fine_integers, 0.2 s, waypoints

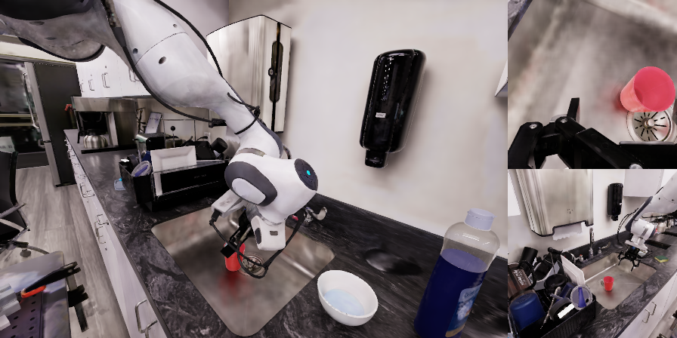R 558 -97 33, -4 63 -78, 93 30 20, 84. Camera 233 -516 420, 66 69 -29, 73 -68 4
55822,-9695,3345,-14765,-21761,-7350,8400

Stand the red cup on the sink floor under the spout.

59605,-8849,-1350,-16718,-18212,-8578,8400
